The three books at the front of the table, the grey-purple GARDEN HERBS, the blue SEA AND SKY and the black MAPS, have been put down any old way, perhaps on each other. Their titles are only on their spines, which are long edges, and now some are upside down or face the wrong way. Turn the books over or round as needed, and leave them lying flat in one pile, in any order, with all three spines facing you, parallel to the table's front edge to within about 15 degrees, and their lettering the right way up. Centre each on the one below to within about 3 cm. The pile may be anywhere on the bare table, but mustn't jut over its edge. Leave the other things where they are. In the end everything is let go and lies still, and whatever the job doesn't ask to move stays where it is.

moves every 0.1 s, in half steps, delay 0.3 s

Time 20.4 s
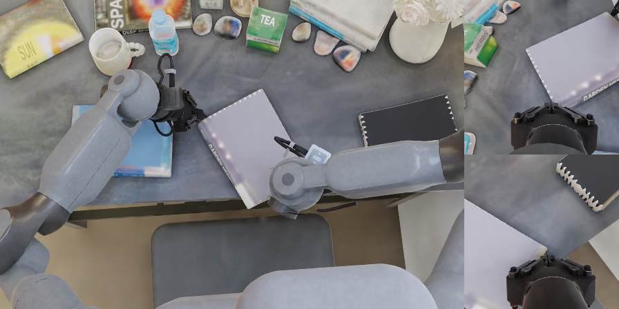C578 R543829305517597517585494448000e609714296 L481829337547588511504510401000e404749254

R515500554505514503500 L498502447
R511498555505514503500 L504498447
R505500565504520505500e506524486 L503496437
R497498586506524507500e499532488 L509500421500500500500
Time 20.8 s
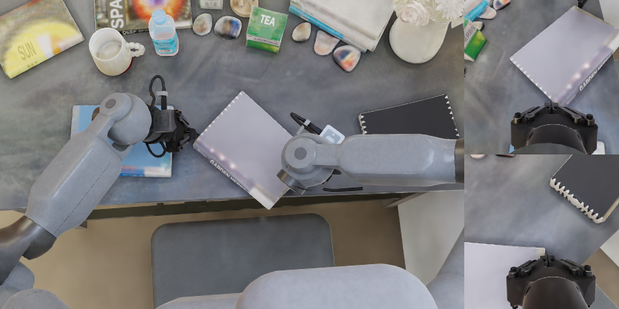C578 R547829314517597516579497438000e613715292 L479829327546588511505510401000e398749244

R488500578504524507500 L518500420
R488500547501514504500 L517498448
R475500546503512503500 L520496453501500498500e496506464
R465500555504518505500e469536507 L521496442e496506455
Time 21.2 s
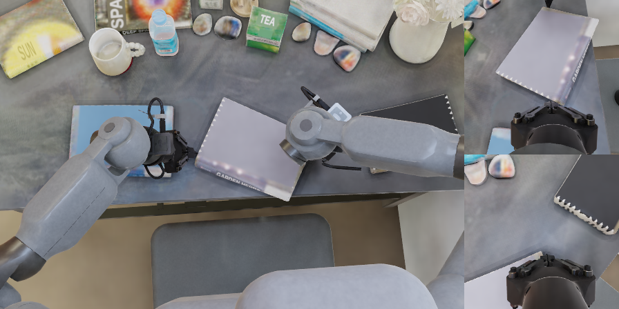C578 R548829327516598515568500427000e613719291 L479830314545589513506511401000e394749236

R467498544504512505500e477536500 L522496450
R473504522500514506500 L515496473500500500500
R474506518500518506500 L513496480
R485466512502512506500 L505460482
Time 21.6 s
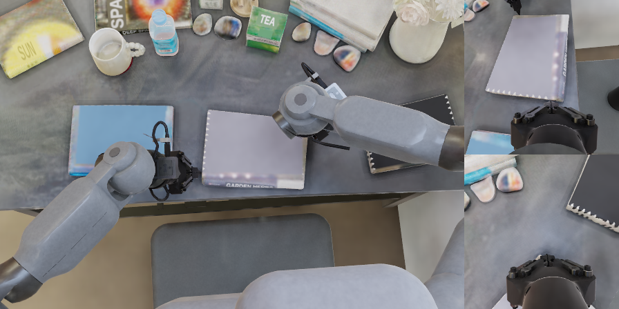C578 R544829337516597516560503420000e609722292 L481830305545588513506511401000e392749229

R498430501e519484495 L494424487
R513420523511508503500e532482487 L473436522504498501500e486486494
R520434544520518505500 L457470547507494504500e498496499
R515464525513512503500 L471494529503494503500
